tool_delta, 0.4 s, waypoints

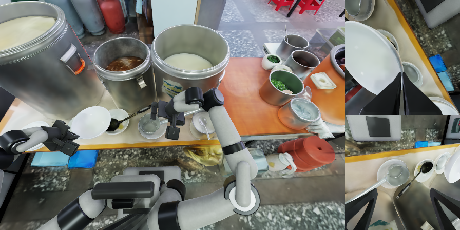R -31 516 264, -44 90 -2, -90 -44 -2, 89. L -397 574 217, 22 92 31, -50 38 -78, 2. Base. Camera 807, 2 87 49, 100 -2 0

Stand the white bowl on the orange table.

R500500500 L594426529500519548498 B500500500
